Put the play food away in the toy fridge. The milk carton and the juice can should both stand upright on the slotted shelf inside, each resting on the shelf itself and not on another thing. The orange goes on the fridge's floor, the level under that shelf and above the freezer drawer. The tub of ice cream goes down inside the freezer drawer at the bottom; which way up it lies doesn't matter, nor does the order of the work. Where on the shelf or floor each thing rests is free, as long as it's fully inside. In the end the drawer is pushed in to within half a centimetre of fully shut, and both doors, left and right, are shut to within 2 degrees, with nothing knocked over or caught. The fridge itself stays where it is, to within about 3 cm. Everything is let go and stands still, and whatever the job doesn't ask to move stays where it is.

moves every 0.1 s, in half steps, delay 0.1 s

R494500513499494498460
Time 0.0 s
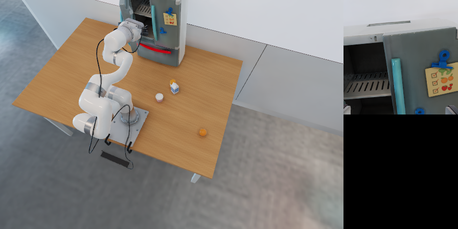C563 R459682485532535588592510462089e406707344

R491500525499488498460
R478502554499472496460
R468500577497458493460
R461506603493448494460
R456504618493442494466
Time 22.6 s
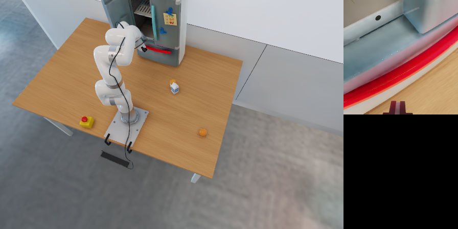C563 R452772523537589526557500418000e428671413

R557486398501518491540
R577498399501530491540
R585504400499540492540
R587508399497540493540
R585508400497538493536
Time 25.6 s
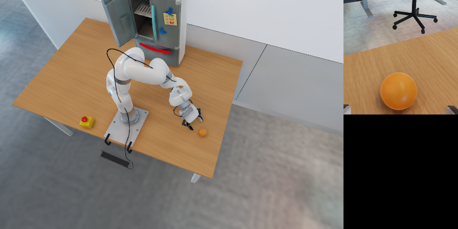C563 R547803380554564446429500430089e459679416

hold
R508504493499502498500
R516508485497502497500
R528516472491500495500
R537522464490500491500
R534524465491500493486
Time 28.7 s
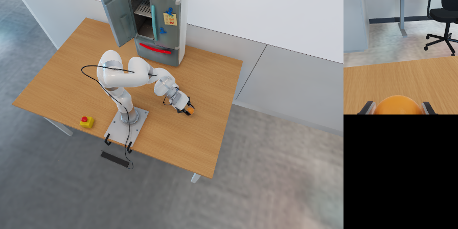C563 R531786407574553459452501413046e431671398

R420472619503470497490
R422470619501470497490
R422468619501468497490
R424466618502468495490
R424466618502468495490
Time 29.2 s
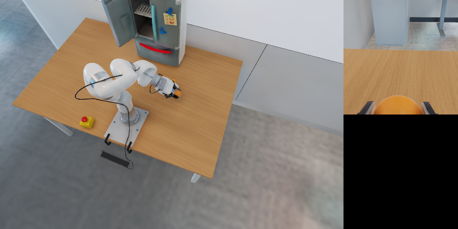C563 R510779436583553480475502403046e419673385

R424466620500468496490
R424464620500468496490
R425464622500466496490
R426464619500466496490
R427464615501466497490
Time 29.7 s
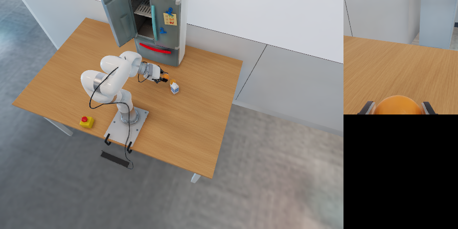C563 R491771467586551505504502400046e419674382

R438468599501470497490
R449472584501476497490
R454478574501478497490
R458478568501478497490
R459478565499478498490
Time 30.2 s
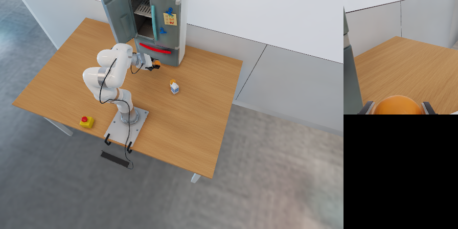C563 R477764488583549525527502404046e421673386

R459478565501480497490
R460478567501478497490
R460478567499478498490
R463474564502478499490
R462474567502476499490
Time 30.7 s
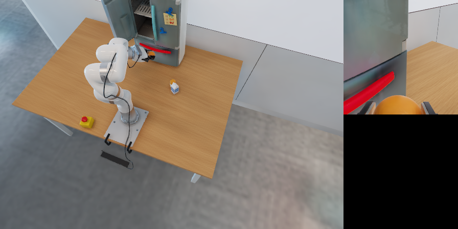C563 R466759506577548542547502412046e423671391

R467474564501476497490
R468472566501474497490
R471472563501474497490
R473470562501472497490
R481476546500478500490
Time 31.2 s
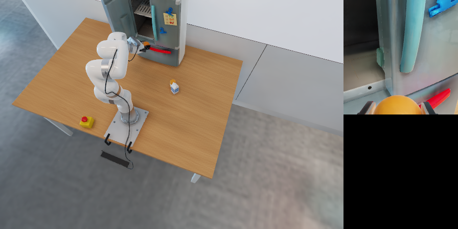C563 R457752523565546561568500427046e423671395

R493480531502486499490
R500488515502494499490
R501496504
hold
hold
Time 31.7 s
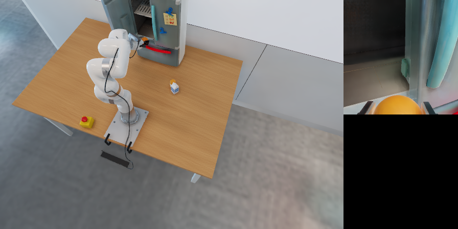C563 R456749527561546565573501431046e424671398

hold
R505502513
R508504525
R515508544500498500490
R520510561
R523510570498498501490
R520510572498494501490
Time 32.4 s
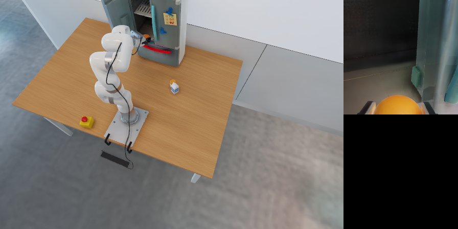C563 R459751539560546566574500433046e426671409

R521506571
R523506570500498500490
R517506566
R518506557
R510510537500498500490
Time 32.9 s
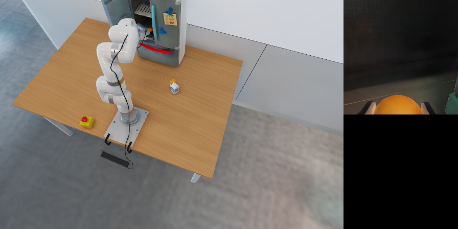C563 R464753556558546568576500435046e430673424

R506512521
R504508509500500500518
R501502502500500500518
R500498500500500500515
hold
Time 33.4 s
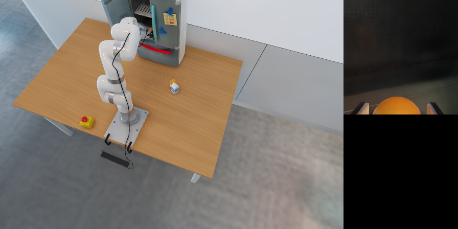C563 R465754559557546568576500435062e431674428

hold
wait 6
R496498489500496500500
R491496478500492500500
R490492463500492500500
R486490454500490500500
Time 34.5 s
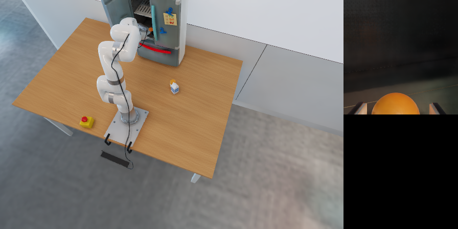C563 R463753555554546571579500439063e430673423

R484488437500492500500
R486490426500496500500
R482490417500500500500
R481490408500506500500
R486488404499504498500
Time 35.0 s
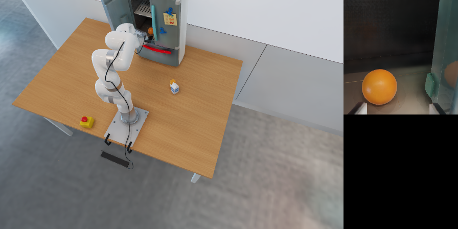C563 R459750536553546571580501440063e426671404

R492490402496500495500
R522490392491488493527
R545490386488476492527
R570492378491478493518
R569498379489476494505
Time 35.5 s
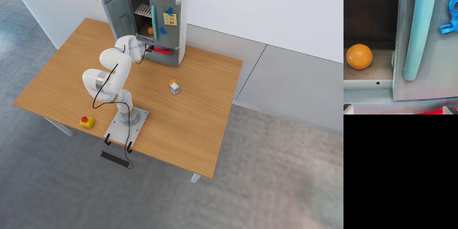C563 R464749508543549576589488456088e422676378

R574504383490476495500
R576508387493474498500
R576516393494474502500
R579520400497474503500
R581530404496472506500
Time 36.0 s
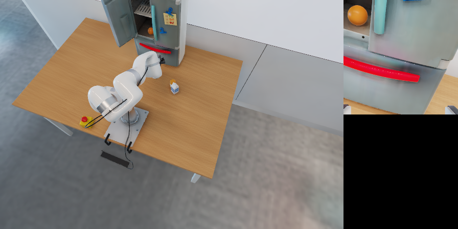C563 R481753479521556580597479489089e431685361

R584538407497472508500
R588552412497470508500
R591562415497468510500e617544502
R593574420499468513500e630558514
R597588423497470514500
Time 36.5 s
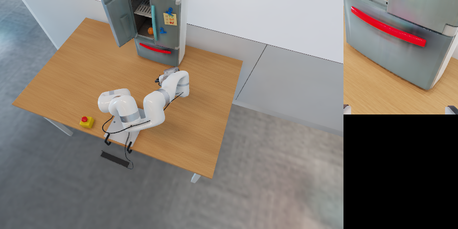C563 R499767457488560579595485526089e458699357

R587586442500472515500
R579580456501474514500
R562566472503480512500
R548554481501486508500
R538558487501484508500
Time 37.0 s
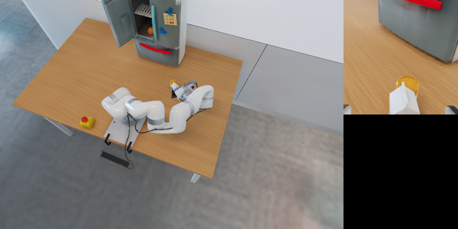C563 R514785446461557572586495550089e485721365

R536568494502482510500
R517570515501486508500
R498566533500492506500
R486542529
R485524523
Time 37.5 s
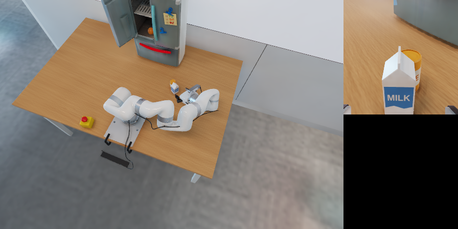C563 R516801450449554567580500560089e494735375

R491510510
R494504502
hold
Re500490504
Re500490504
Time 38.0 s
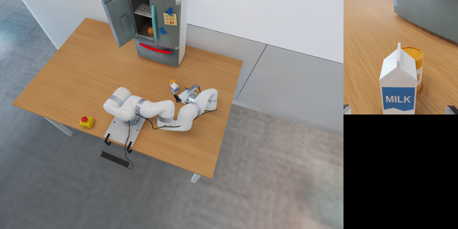C563 R515802451449553568580500560089e495737375

hold
hold
hold
hold
hold
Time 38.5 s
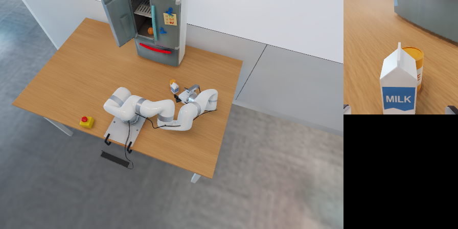C563 R515802451449554567580500560089e495736376

hold
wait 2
R495502509
R489504517503502503500
R474510532509502507500
R465516542512502508500
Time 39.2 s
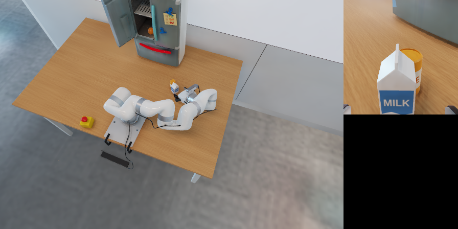C563 R514803454450551570581500559089e495737376

R465514537510500509480
R471512531507500508480
R480512525506500504486
R484510519
R491504510503500501460
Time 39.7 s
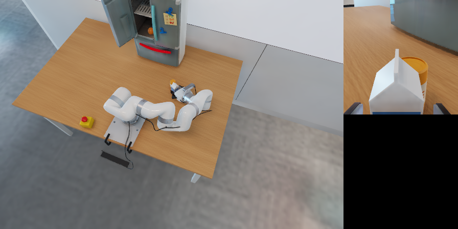C563 R507807462448544573581500558070e495742376

R495500504503498501460
R498498501501500502460
R501498502500500500460
R500500500500500500460
R500500500500500500460
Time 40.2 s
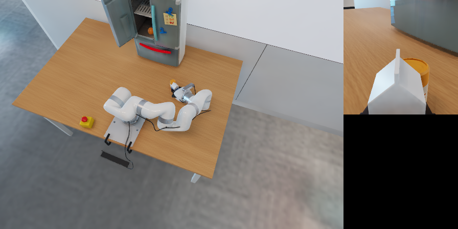C563 R507807463447543573581500558042e495742376

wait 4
R501488497
R504476494
R509446490
R511422485
R502410495501506497490
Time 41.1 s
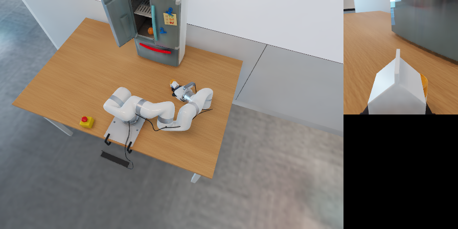C563 R508797460447543573581501558042e493735373

R490408508499512498490
R458420536499520498490
R434434562501528497490
R408440572500532500490
R402440579500534500490
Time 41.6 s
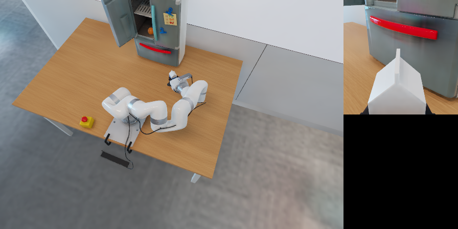C563 R500777473470543585594500534041e482718363

R394438580500532500490
R395436582500534500490
R398432581502532499490
R398428579501530497490
R404422578501532497490
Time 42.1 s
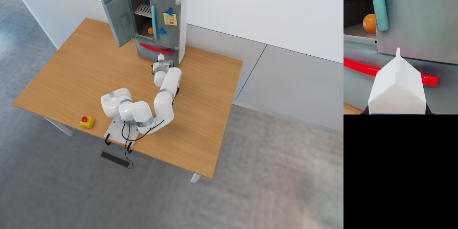C563 R480759495504542591600501495041e466704356

R406420578500530496490
R419424568500526494490e494478517
R433430559499522492490e508480525
R443436546504518499490
R455438543502514495490
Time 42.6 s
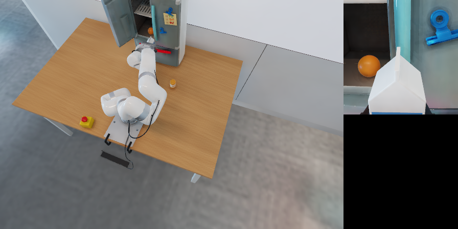C563 R464741511530542586594501467041e461695361

R467438541500516496490
R470436540500516496490
R473434536502514495490
R477432535503514497490
R481430533501514497490
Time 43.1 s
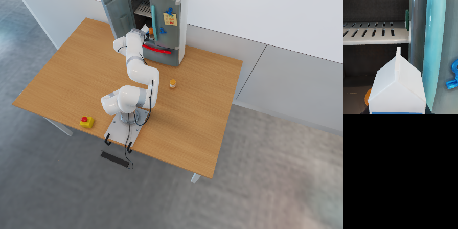C563 R458725521544541580587501452041e458686371

R485426532501514497490
R489426528504512499490
R493428526504512499490
R497444519502508499490
R494458513501504497490
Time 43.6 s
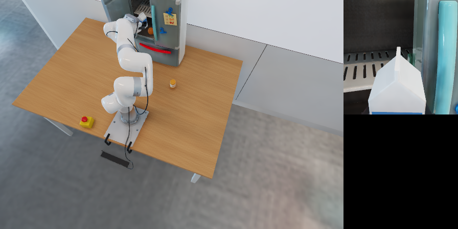C563 R455708527553540575582500442041e454680378

R502480506e487492505
R499494503
hold
hold
hold
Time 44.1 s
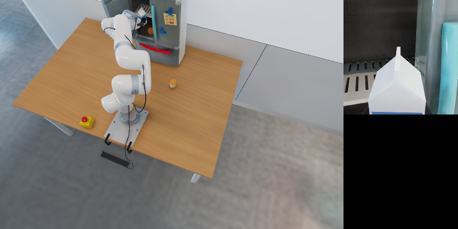C563 R455706528554540574581500441041e451678381

hold
R503502512
R504504522
R510508543498498501490
R515508561
R524508566
R523508569
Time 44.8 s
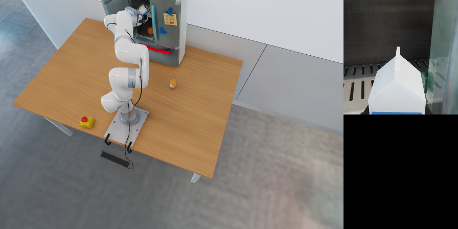C563 R457707539552540575582501443041e447675390

R522506567500500500490
R521506565
R524504561499498498490
R521502558
R525502559499498498490
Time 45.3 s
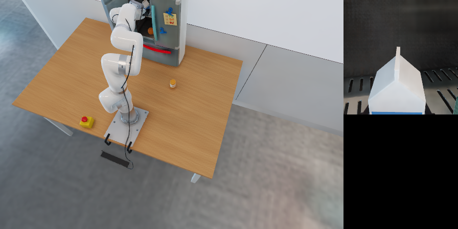C563 R461709556550541576583501445041e437671407

R523502564501496497490
R528504560501496497490
R529504557499494496490
R527504547499496496490
R520504540499496498490
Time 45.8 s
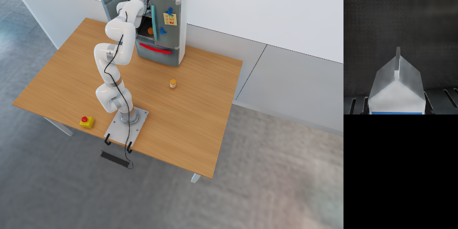C563 R466709571545540580587501450041e426673422

R510508526
R506514515
R501510508500500500514
R501502502500500500513
R500498500500500500511
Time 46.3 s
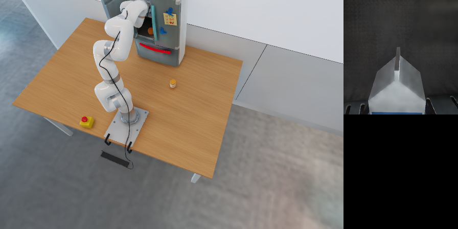C563 R467711575544541580587501452050e423674428

hold
hold
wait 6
R494498490500498500500
R488496479500496500500
R482492466500496500500
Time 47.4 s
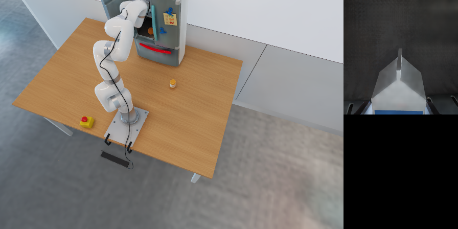C563 R465711573543540581588500453053e425674424

R481490456500496500500
R481488445501502502500
R484492437501508504500
R475492441501506504500
R476494445501506502500
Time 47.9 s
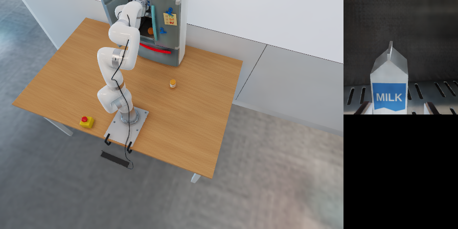C563 R462709559547540579586499449053e435671409

R480494443501506502500
R481494441501504502500
R483494434501502502500
R480494428501502502500
R478494423
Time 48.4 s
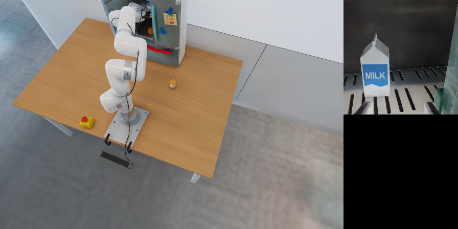C563 R460707542552540575583500444053e446674393

R476494417501502502500
R483510419501512497500
R483524425500518494500
R491564422496530491537
R503590419497542486537e453486501
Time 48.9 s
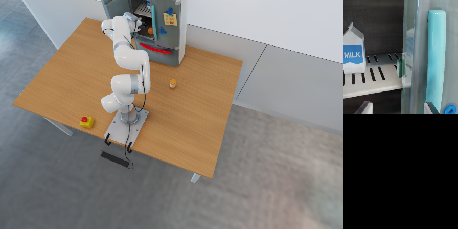C563 R459712521566538565570499429063e449678381

R504608421493542488526e445478519
R508612422492542490508
R518614424493540494500
R521616427493534498500
R530618428493532503500
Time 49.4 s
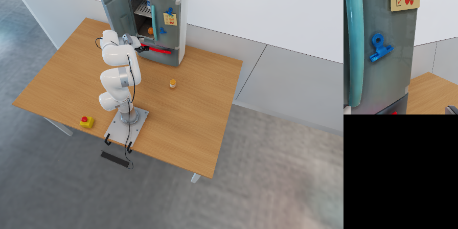C563 R464741499587537532536493407089e439673387

R535616430496532506500
R540618431497528510500
R543620434499526513500
R547618432498524518500
R549616434498520518500
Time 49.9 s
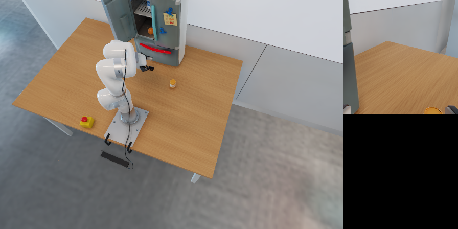C563 R473772483587548510513497401089e434671399

R556612440500518517500
R559610443500516517500
R566592455501514513500
R569574469498510505500
R554546483496506501500
